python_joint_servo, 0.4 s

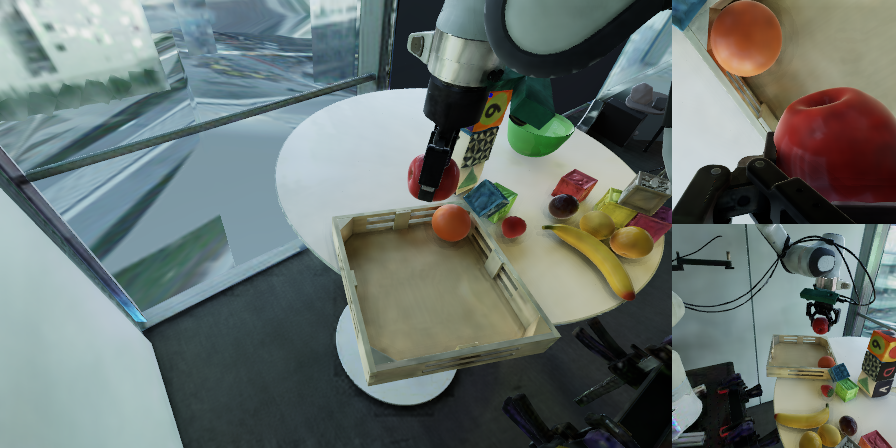R joints -25 14 36 -118 -9 130 -19, 575 97 175, 0 1 -100, -55 84 1, 73. Camera 322 446 498, 58 -39 -72, -55 -83 0
arm.servo_j([-0.444, 0.249, 0.626, -2.058, -0.157, 2.275, -0.323])
arm.gripper.move(0.073)

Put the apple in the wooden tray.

arm.servo_j([-0.289, 0.438, 0.606, -2.070, -0.343, 2.423, -0.177])
arm.gripper.move(0.034)
